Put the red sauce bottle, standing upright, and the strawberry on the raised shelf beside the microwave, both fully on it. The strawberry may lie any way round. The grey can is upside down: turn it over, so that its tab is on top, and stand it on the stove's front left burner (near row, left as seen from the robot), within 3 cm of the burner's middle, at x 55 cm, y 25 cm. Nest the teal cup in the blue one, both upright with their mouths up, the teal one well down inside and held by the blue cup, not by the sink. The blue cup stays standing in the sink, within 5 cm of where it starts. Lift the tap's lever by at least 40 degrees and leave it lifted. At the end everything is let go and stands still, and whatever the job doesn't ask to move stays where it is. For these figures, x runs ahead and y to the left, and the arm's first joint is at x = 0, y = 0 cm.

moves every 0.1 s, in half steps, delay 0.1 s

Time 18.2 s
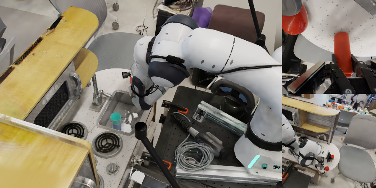C546 R489749525482572568403501474032e524629418

R500504498498498498468
R500504498
R500504498
R502504496
R502504496
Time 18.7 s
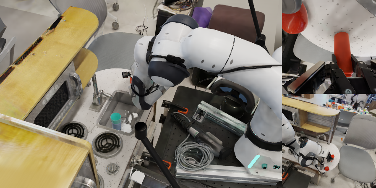C546 R489749526482572567404501474032e524629418

R501492490496500498490
R502482484494500499490
R502450468487500495490
R502418451481500494490
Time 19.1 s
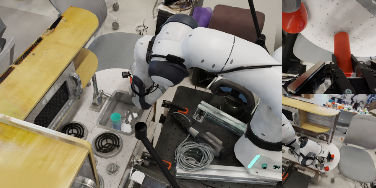C546 R489749526482572567404501473032e524627418

R500378432475498495490
R498350412471494493490
R489336387473480495490
R480334365479468496490
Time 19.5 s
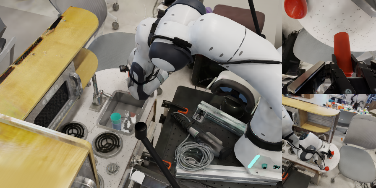C546 R486736522483578561404501472032e527612417

R470338346488450499490
R465346335494438501490
R458348334500430504490
R457346338503428506490
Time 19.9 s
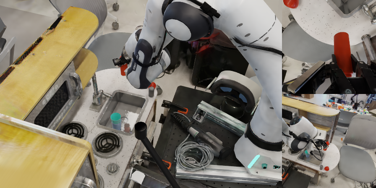C546 R476712502468580550416500446032e539585414

R456344344507426507490
R454340348507426509490
R453346356509428509490
R454354364509430509490
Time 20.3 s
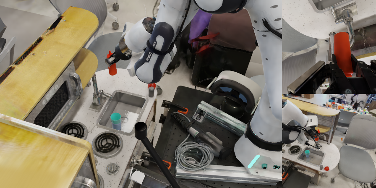C546 R466695483451578538438499422032e551571414

R447392391509444509490
R440428414509456507490
R423480445505474505490
R403518463502486504490
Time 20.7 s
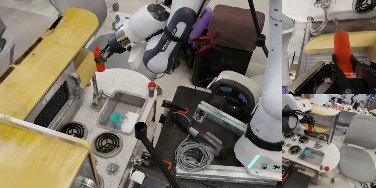C546 R457679469438574525463501407032e563564416

R397540482500492504490
R395552494
R411552500
R428546504
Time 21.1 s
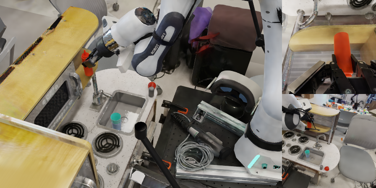C546 R444684466436573522467500405032e556569418

R448532504
R462520502
R476510499
R483504496
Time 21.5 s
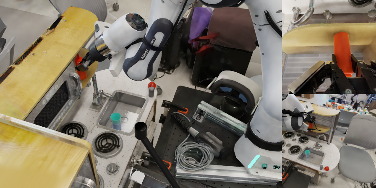C546 R439688468436573522468500405032e551574420

R487502493
R489502491
R491502491
R491502491
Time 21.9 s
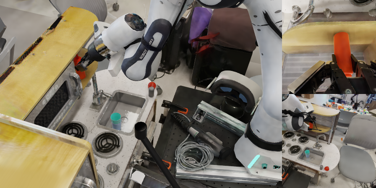C546 R438688468435573522468500405032e550575420

R495502495
hold
hold
R502502504
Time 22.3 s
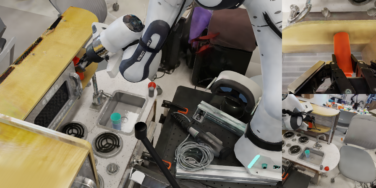C546 R436688466435573522468501405032e550575419

R502502502
hold
hold
hold
R500500500500500502522
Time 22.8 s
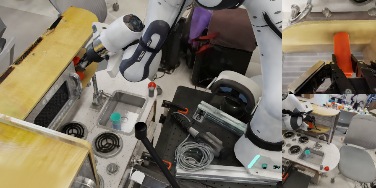C546 R437688467435573523468501405032e549575419

R500500500500500502522
R500500500500500502522
R500496498500500502515
R507486495500500502505
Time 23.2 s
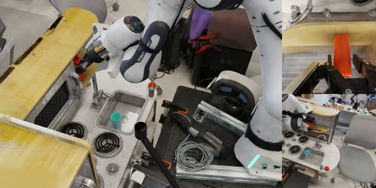C546 R437689467435573523468501405051e549575419

R517480492
R550474482497502494500
R583468472497502488500
R624476472491508479500
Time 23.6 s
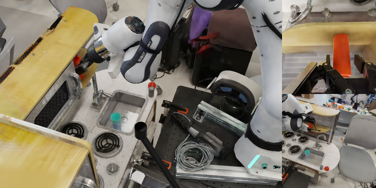C546 R439688466435572522468500405054e551573419

R654488478486516469500
R670520506482534464500
R672544528478548464500
R661572554476564467500
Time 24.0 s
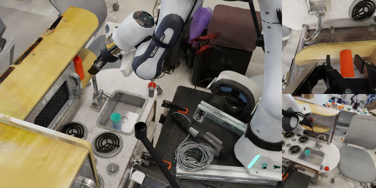C546 R456690467447581524459500409054e557568416

R649590569474574471500
R636602577477578476507
R627610584480580480507
R623620588484578486512
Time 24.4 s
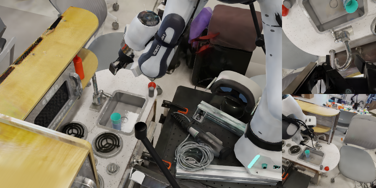C546 R481705481472591530426499433061e555568414

R617626591489578489506
R612630594491578495511
R608634594496578496506
R595626590496572498506
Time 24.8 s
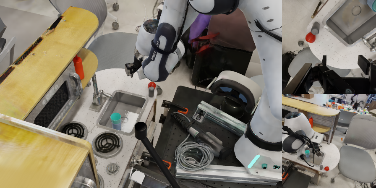C546 R499721493487593533408501461070e548576418

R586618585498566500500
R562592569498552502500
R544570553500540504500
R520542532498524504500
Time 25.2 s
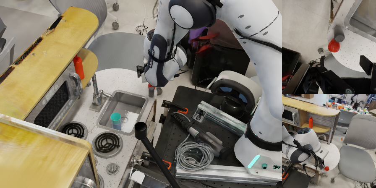C546 R513736504499594535401502490073e540588424

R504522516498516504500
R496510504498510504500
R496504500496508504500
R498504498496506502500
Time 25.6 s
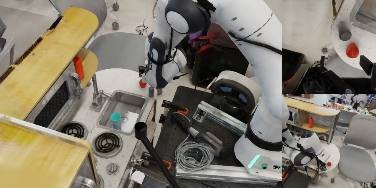C546 R514740508500593536400502496073e538592426

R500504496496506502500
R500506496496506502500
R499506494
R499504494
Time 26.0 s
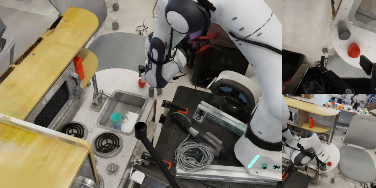C546 R514740508500593536400501499073e539592426

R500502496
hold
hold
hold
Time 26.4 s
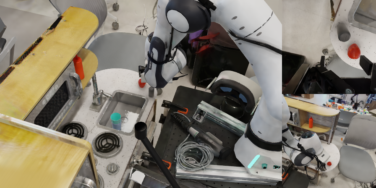C546 R514741507500594535400500500073e539593427

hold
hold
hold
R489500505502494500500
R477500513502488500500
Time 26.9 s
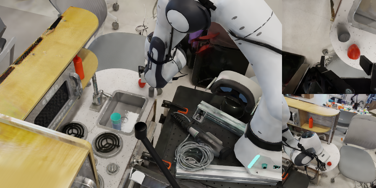C546 R514741507500594534400500499073e539593427

R451504526504478502500
R432510538506470501500
R436518542508470499500
R446526540508474499500
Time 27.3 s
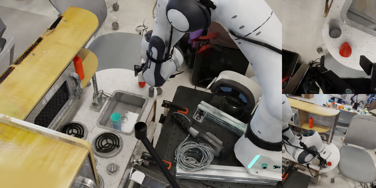C546 R507740510496593535400499490073e539594428

R466550536510482499500
R478570535510488499500
R484592538512490501500
R487606544514492502500
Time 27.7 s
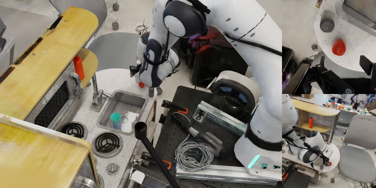C546 R502745514494593537401501484073e537600431

R489594540514494502500
R488578536513496505500
R487548528511498505500
R487524524509500505500
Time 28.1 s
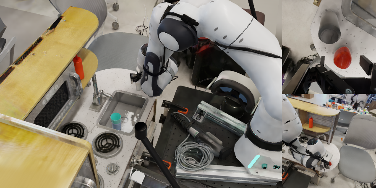C546 R502757517494591540402501481073e534612433

R490508519508500503500
R492500515506500503500
R495500511506500503460
R499502510506500501460
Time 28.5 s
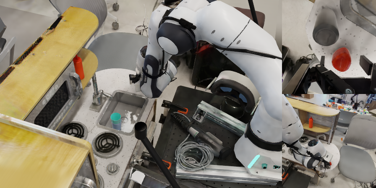C546 R501759519492591541402500481070e534616434

R501504508506498501460
R500504504504498500460
R500502502504498498460
R498500500502498498460
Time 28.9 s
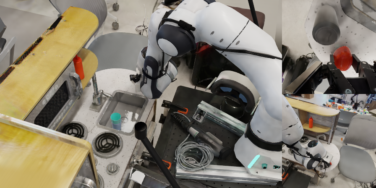C546 R501759520491590543402499482040e533617434

R498500498502498498460
R500500498500498498460
hold
R504490498496500498490
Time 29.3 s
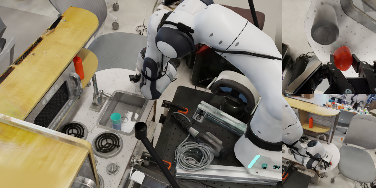C546 R500759520492589544402500481040e533617433

R505478495494500499490
R511446491486500498490
R514414484479500496490
R506374469475490497490
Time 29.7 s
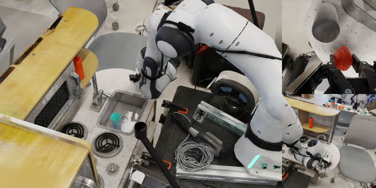C546 R501758520493590543402501480040e534615433

R498344450474480499490
R477328424480464502490
R461322404489450505490
R447326387497436506490
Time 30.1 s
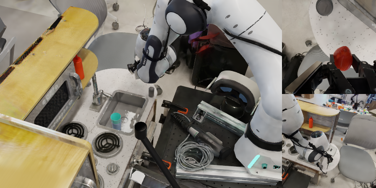C546 R497740519488592536405500470040e542599435

R439330376503428510490
R433332377507424511490
R436332383512422513490
R437330389514422513490
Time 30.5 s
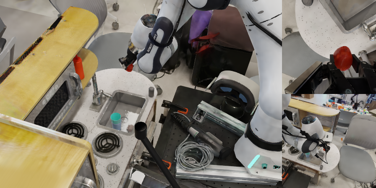C546 R481715502470590531424496435040e555580432

R439330394516422514490
R439344406518428514490
R440362418520434514490
R435410441518448512490
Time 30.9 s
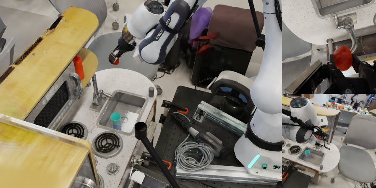C546 R469696490453585523449496414040e567571432

R427450458516460512490
R417492481514476515490
R401520497512486519490
R398536508510490519490
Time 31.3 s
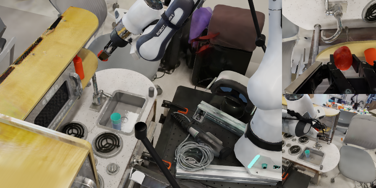C546 R458688485443580520466499406040e570571434

R403544513508494517490
R422536519506496513490
R438526523505498509490
R458512521505498505490
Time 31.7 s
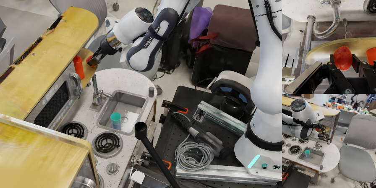C546 R446696485437575520468499405040e559580438

R472502517504500504490
R483502510
R491502505
R494502503
